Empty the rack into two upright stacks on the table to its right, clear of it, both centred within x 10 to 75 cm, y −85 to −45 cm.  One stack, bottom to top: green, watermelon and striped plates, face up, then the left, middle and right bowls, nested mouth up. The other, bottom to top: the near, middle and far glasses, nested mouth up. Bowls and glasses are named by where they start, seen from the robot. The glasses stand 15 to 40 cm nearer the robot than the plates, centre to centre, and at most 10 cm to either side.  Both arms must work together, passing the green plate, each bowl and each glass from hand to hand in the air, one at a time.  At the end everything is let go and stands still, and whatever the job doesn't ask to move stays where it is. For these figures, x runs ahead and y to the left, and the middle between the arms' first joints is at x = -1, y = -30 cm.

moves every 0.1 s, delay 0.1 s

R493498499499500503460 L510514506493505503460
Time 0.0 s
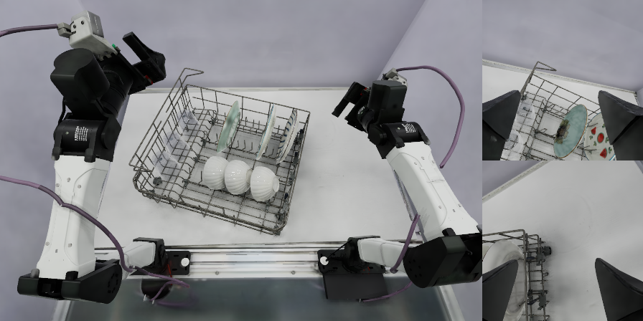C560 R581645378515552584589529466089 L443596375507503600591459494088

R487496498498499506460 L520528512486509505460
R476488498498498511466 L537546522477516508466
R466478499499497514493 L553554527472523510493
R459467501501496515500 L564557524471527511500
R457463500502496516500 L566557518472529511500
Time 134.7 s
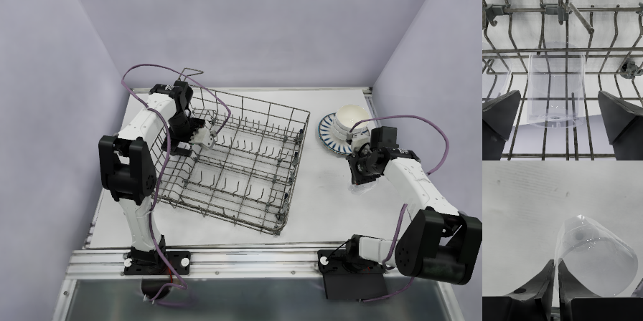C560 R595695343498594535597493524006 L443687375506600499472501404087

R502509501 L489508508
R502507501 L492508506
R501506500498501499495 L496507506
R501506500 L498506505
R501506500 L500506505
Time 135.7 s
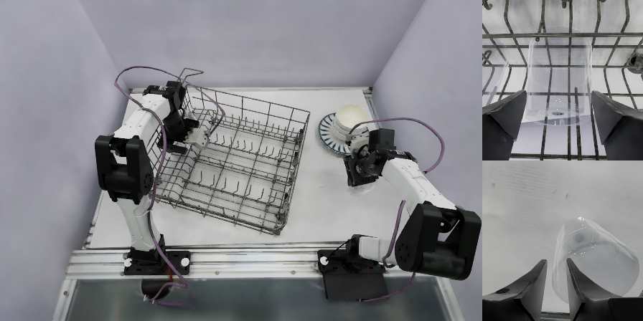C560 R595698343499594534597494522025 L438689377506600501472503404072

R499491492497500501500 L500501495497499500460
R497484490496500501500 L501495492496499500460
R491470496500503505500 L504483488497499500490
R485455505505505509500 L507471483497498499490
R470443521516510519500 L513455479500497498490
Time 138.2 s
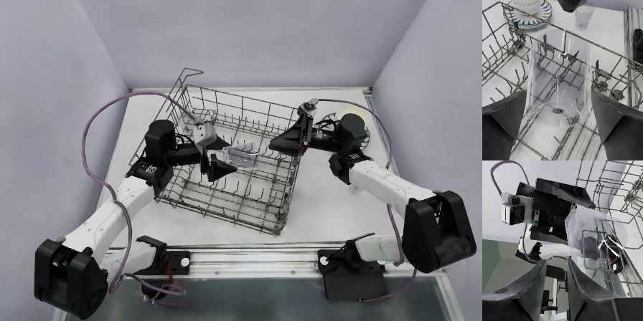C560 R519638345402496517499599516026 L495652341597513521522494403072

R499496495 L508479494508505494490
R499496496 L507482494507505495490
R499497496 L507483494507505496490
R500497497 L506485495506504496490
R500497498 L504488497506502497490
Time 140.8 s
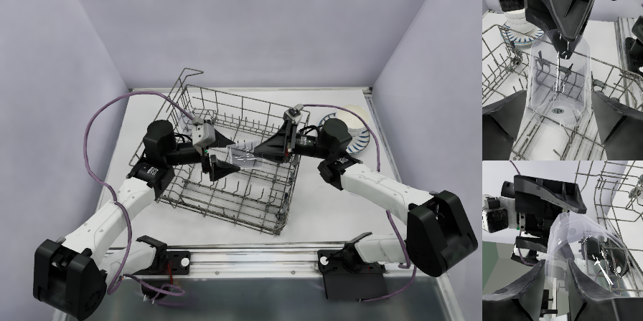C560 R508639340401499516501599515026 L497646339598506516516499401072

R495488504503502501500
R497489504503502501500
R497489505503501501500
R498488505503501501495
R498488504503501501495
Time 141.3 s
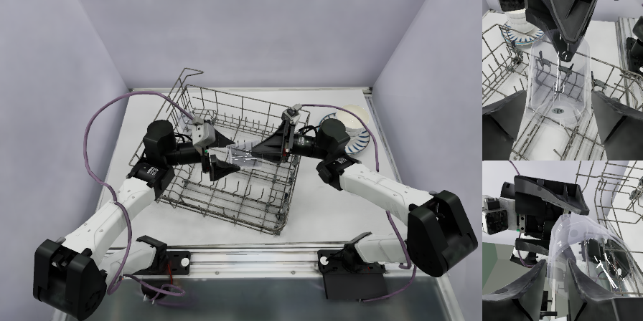C560 R507639340401499517502599515025 L497646340598506517517499401072

R498489504502501501491
R497489504502501501495
R497490504502501501480
R498494503501501501483
R498497502501500500490
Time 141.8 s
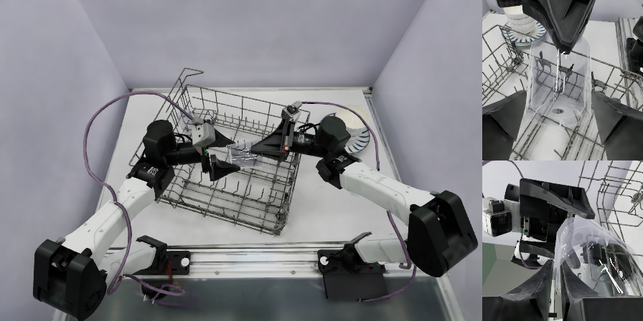C560 R506637341402498518501599516008 L497646340598506517517499401072

R498496502501500501495
R499496502501500501495 L499501500499500500516
R499497502501500501495 L499501499499500500516
R499497502 L497501499499500500516
R499498501 L496502497
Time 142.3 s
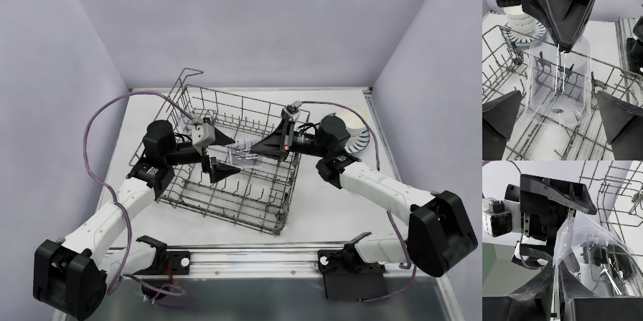C560 R506636341402498517501599517006 L497646340598506517517499401086

R499499500 L489504496498499501500
R499500498500499500495 L482506494497497502500
R508503498500498499495 L469510496496492504500
R518506499499498497495 L460513497496488505500
R535510505499502492495 L459517515498485512500
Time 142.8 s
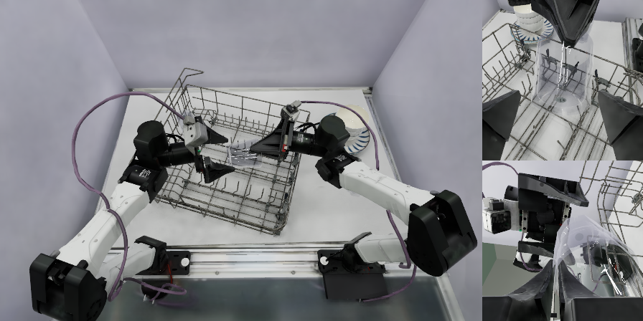C560 R506636341401498517501599517006 L491644340597506524524501403087

R549515509500508487495 L463521531498483518500
R561513506503514481495 L470523554498484529500
R566511499505516477495 L472520572500484537500
R568512488506516473495 L469527578500489546500
R569515482506517471495 L466535574499493552500
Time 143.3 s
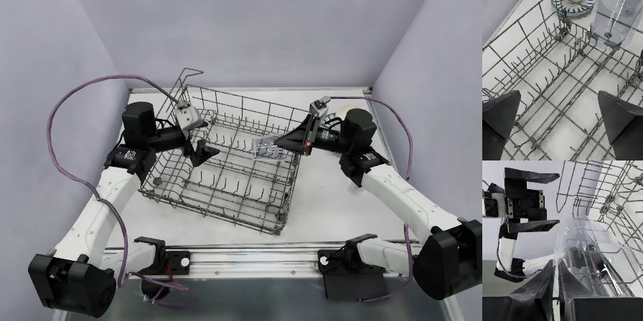C560 R525637346407512534520596521006 L479644358586527543541513410087

R569527484504518465495 L462541562498502557500
R568536489503519460495 L462542553497509560500
R568545500500516452495 L463547540493517560500
R569553507497514446495 L463550530489522559500
R572555504493507442495 L464551519486526556500
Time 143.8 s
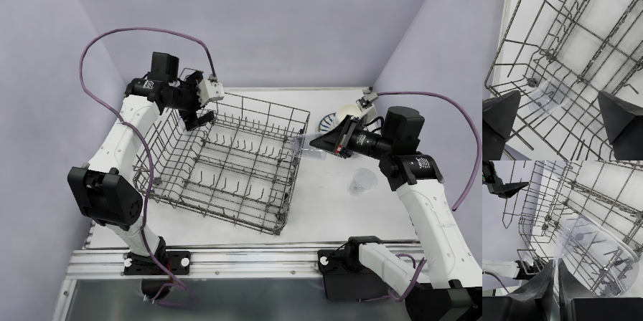C560 R549639346431540560562575522006 L467654388554572543524536410087

R574555499489502441495 L466547513485529553500
R578554488485496442495 L473545508485527544500
R579550479481491444495 L479542507486525535500
R578547473478487449495 L484541505487517523500
R575543471476485454495 L488539505488511514500
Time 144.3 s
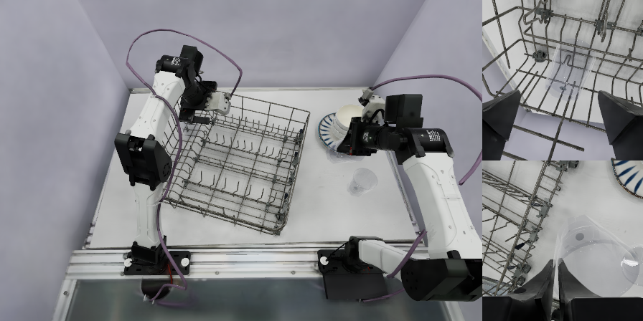C560 R573654350472578556596522517006 L458670399518596524481527406087

R564540474479486465495 L491533502490506508500
R553537478482489475495 L492527501492502504500
R535532481487494487495 L493518498494501503500
R521533481489498496495 L495510496495501502500
R509529483490499500495 L495507496496500501500
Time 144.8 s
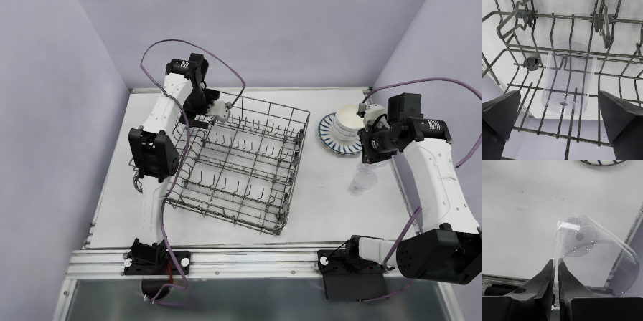C560 R593665346498592540596491526006 L457679402511598515473518406087

R504521487493500501495 L496507496496500501500
R500514490495499502495 L496508495496500501500
R500513490495500502495 L496508495496500501500
R499513488494500502495 L496508496496500501500
R499514488494500502495 L497507496496500501500
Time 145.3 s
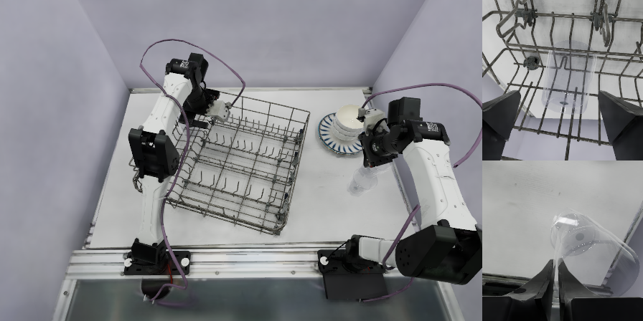C560 R594668345499593538596490527006 L456679401511598515472517406087

R499512489495500502495 L498506497
R499508491496500501495
R499503495 L501496500
R498500496 L501495501
R498500497 L501495501
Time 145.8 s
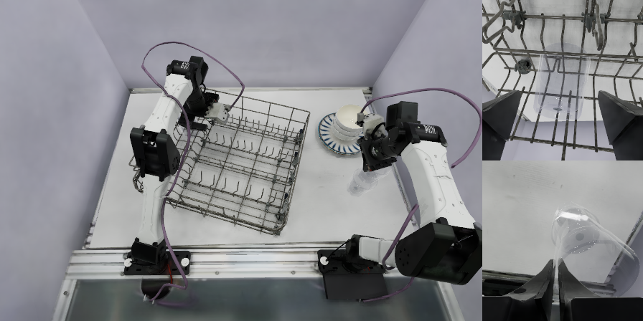C560 R595671343499594534596492527006 L455682400510599511472513405087

R498500497 L501497501
R499499498 L501498500
hold
hold
hold
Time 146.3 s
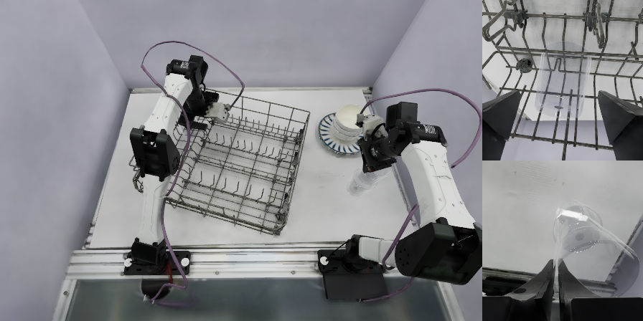C560 R595671342498595532596493527006 L455681401510599511472514405087

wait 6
R500499503501502500495 L498503506503500499500
R500500506502503500495 L496506513504501499500
R500501506502503500495 L494512513504501499500
R501503506502502500495 L491514513504501499500
R502505506 L487518508
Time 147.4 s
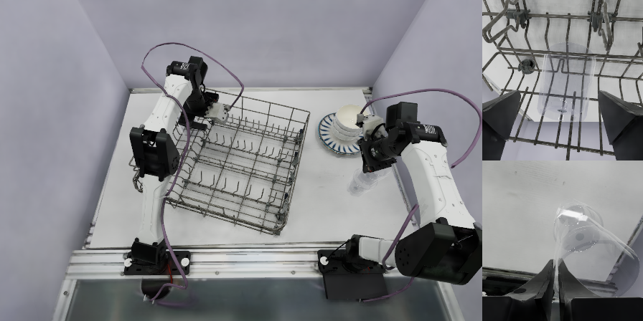C560 R595671342498595533596493527006 L455684402510599512472515405087

R502507506 L485514505501500500500
R501509505 L485504506
R501510505 L486496507503500499500
R501511505 L488496505503500499500
R502512506502502500495 L490496504
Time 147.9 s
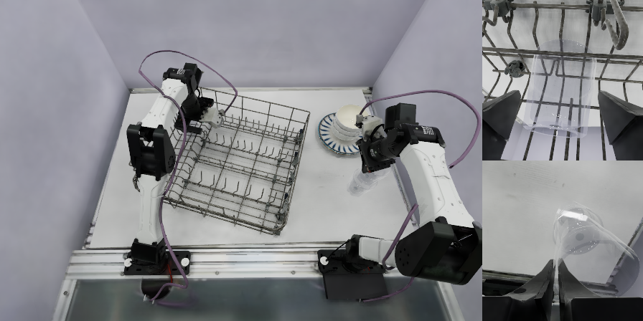C560 R595673343498594533596493527006 L449691403509599511472513405087

R502514507502502500495 L494496503
R501516507503502500495 L497496502
R501518507503502500495 L499496501
R501519506503502500495 L500496500
R501517504502502500495 L500496500
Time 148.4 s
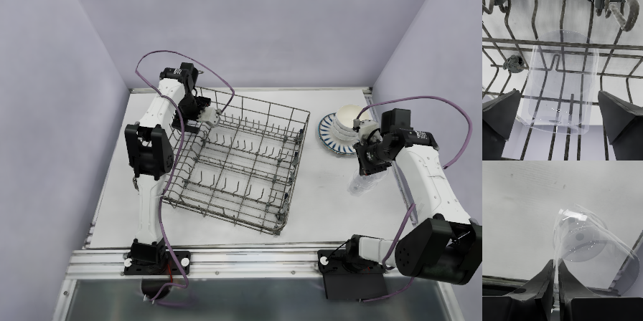C560 R595679343498595532596493527006 L447691404509599511472513405087

R500515503501502500495 L500496500
R500509503 L500496501
R501506503 L500498501
R501503504
R501503503
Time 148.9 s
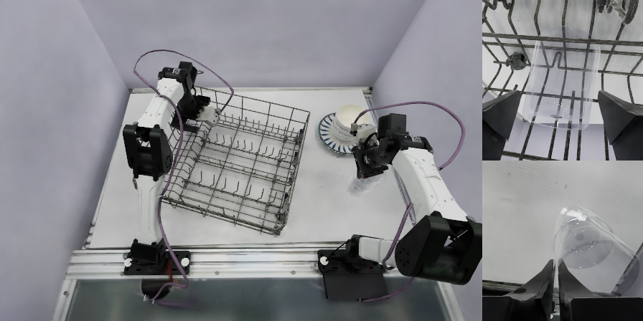C560 R595682342498595532596493527006 L447689404509599513472515405087

R501503503 L501502499
R501503503
R501502503
R501501502
R501500502
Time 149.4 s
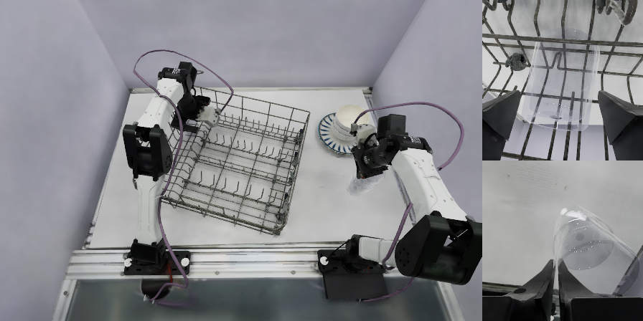C560 R595683343498595533596493526006 L447689404510599513472515405087

hold
hold
hold
hold
hold
R500500499500500500521 L500501500499500500460
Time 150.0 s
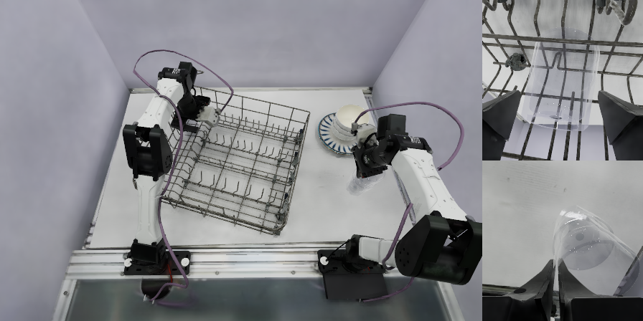C560 R595683343498594533597493525006 L447689404510599513472515405087

R500500499500500500521 L500501500499500500460
R499500498499500500519 L500502499499500500460
R499500495498499500500 L499502498498500500460
R498493492496500501500 L500498495498499500460
R497487490496500502500 L500492492497499500460
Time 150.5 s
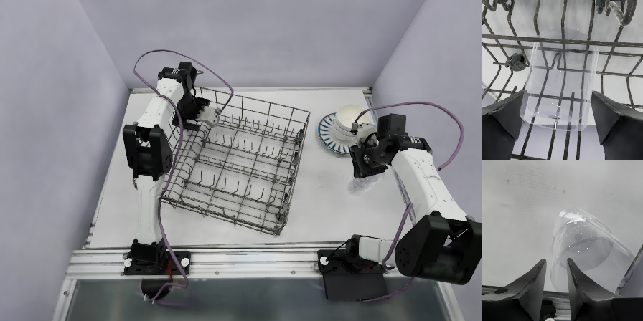C560 R595683344498594534597493525026 L447690404510599513472515405070

R491474496499503506500 L503480490498499500490
R486461505504505509500 L506469488500499500490
R470453519513510519500 L512455486505498498490
R456452527519513528500 L516447482508496497490
R438452530523513540500 L529435481513493490490
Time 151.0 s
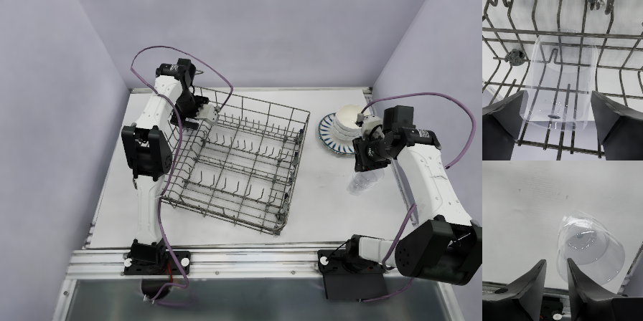C560 R592674346493592539598499518026 L447684402510599512473515405070

R426448535527512547500 L542429482516491483490
R420445537526508551500 L557436487518487471490
R417448535522503553500 L564446497518482460490
R416449533516496554500 L569457497514481451490
R416448532512491555500 L573457497513482444490
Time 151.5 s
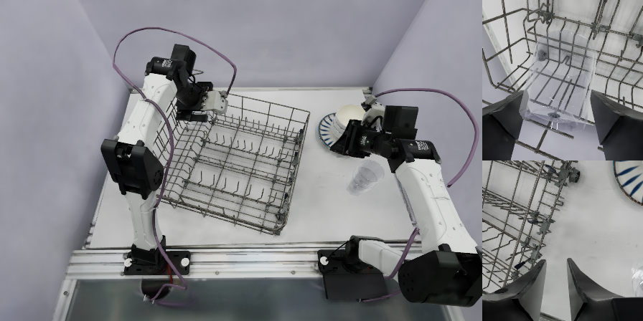C560 R568659357460564565589543512026 L460663394530590531492535407069

R415445519507485554500 L576452486510487441490
R415444508503479554500 L577445475508492438490
R419446487498472551500 L573439460505499439490
R424446472495467548500 L569438448502505439490
R433454455491463542500 L559444435499512444490
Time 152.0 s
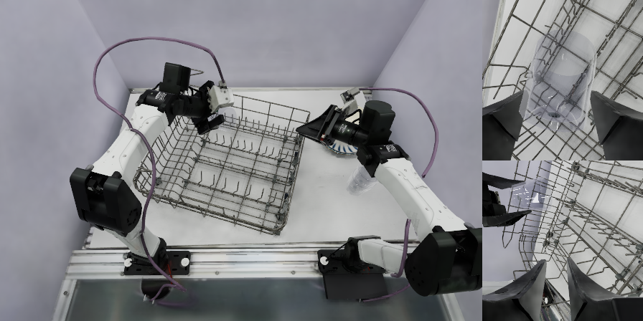C560 R539645362422525557545586525026 L481655380569558542530529409069

R440461443489460536500 L552450426497517448490
R456479448488466525500 L540461420495521456490
R468493458489473515500 L532470416495523462490
R484498475494484508500 L521483430496519473490
R492499487497491504500 L514495445497515482490
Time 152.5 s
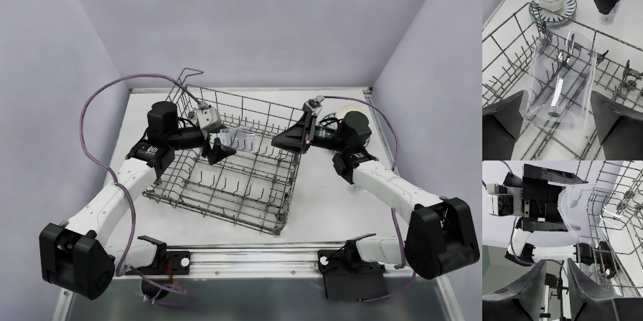C560 R520637346402498521502598519026 L494648350595518527527503404069

R497499494499496502500 L509494470500510490490
R498500498 L508494488501506494490
R498503499 L507493498502504496490
R498504499 L506494500502502497490
R498504499 L506496500502502497490
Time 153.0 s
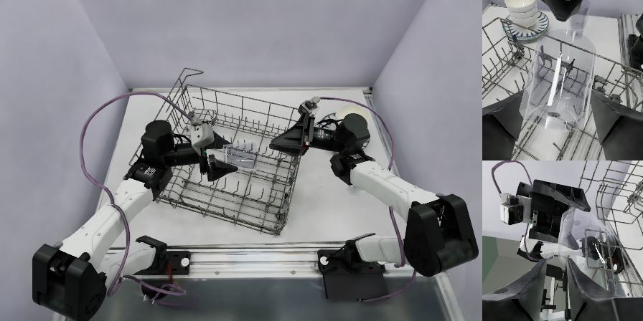C560 R520636344401495516498598518026 L496647339598509518519498402069

R498503499 L506497501502502498490
R499503500 L505498501
L504499502
L502500502
hold
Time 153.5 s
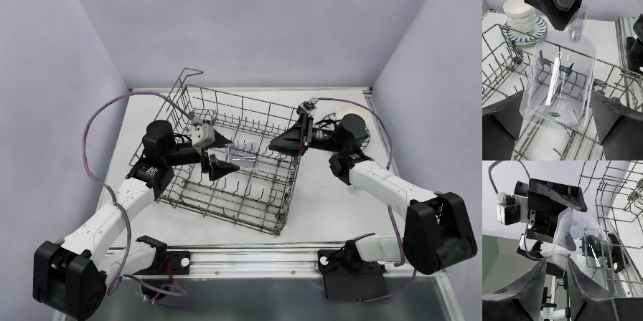C560 R519637344401496515498598518026 L497646339598506517517499401069

hold
hold
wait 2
R499502502499507498500
R497505504497513496500
R496502500498516496500
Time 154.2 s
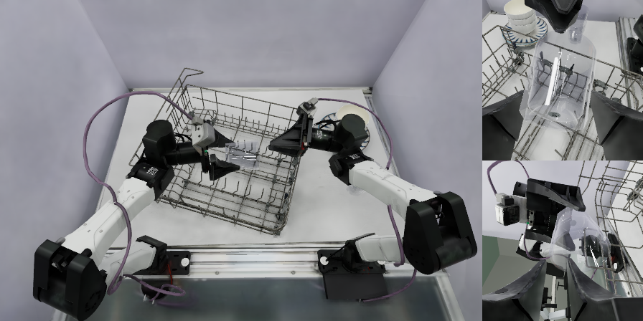C560 R519638344401496517499599516026 L497646340598506517517500401069

R496495495501516496500
R492491496503512498500
R487492499503508499500
R482498503502505499500
R480500505501504499500
